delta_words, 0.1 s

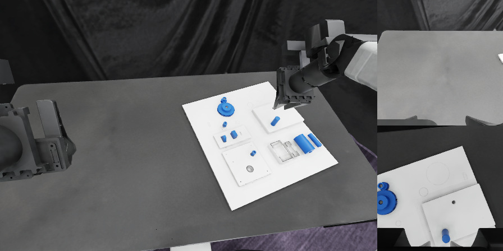R 301 428 353, -2 90 44, 100 1 3, 31. L -233 304 135, -11 68 72, 99 1 15, 74. Camera 536, 3 84 54, 100 -4 0

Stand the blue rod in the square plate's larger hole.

R right 8 down 24 near 8 tipnear 5 cw 1 open 2 L right 0 tipaway 0
